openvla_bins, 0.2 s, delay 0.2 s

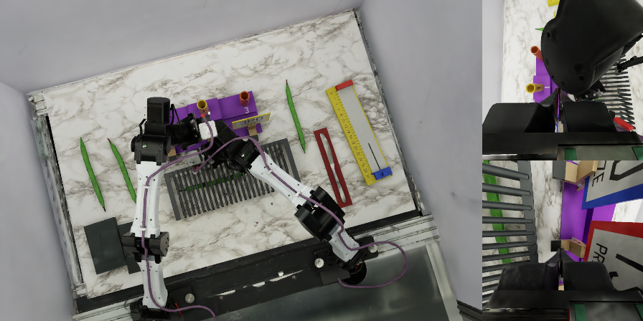R -84 -48 1300, -59 -3 81, -31 -91 -26, 0. L -103 -84 1176, 77 -18 62, 25 97 -3, 3. Camera 1342, 0 -11 -99

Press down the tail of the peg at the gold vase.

129 128 131 129 127 128 0 128 128 128 128 128 128 1
